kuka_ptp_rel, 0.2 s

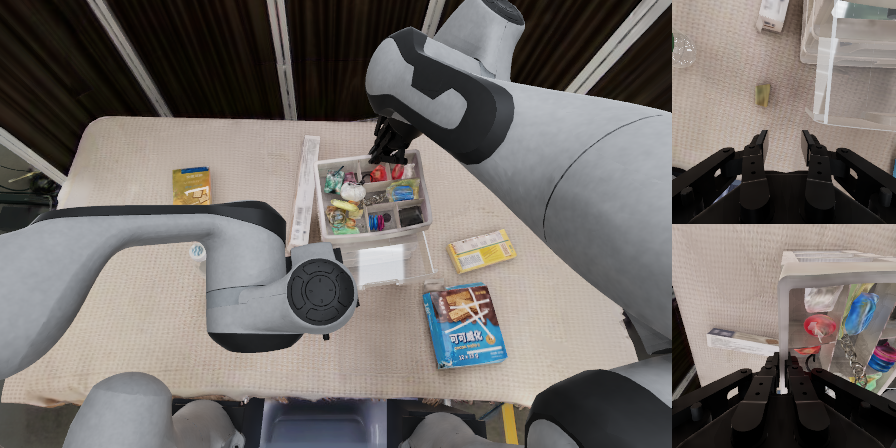R joints 10 6 0 -120 25 124 30, 541 -79 239, -5 35 -93, -98 -19 -1, 5. L joints 85 37 -124 -163 50 130 -140, 250 15 151, 9 4 -99, 24 -97 -2, 36. Camera 146 -14 849, 37 1 -93, 5 -100 1

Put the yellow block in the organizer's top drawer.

R: GRIP(0.0)
L: PTP_REL {A1 5.62, A2 2.60, A3 1.50, A4 -2.83, A5 2.44, A6 0.09, A7 3.45}
L: GRIP(35.7)
